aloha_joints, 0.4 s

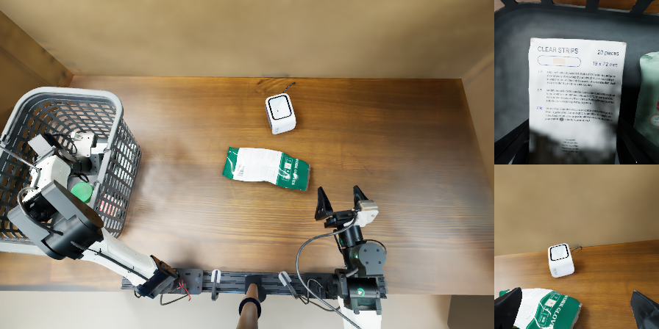R joints 1 1 0 -1 -6 10, 245 -227 193, 99 13 -3, 12 -98 -18, 102. L joints 44 118 82 -33 14 38, 362 539 51, 42 5 -91, 4 -100 -3, 67. Camera 55 7 898, 35 2 -94, 3 -100 -1
[0.764, 2.063, 1.423, -0.584, 0.248, 0.669, 0.66, 0.019, 0.013, 0.003, -0.025, -0.109, 0.183, 1.00]

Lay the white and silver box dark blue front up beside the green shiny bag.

[0.764, 2.063, 1.423, -0.584, 0.248, 0.669, 0.48, 0.019, 0.013, 0.003, -0.025, -0.109, 0.183, 1.00]
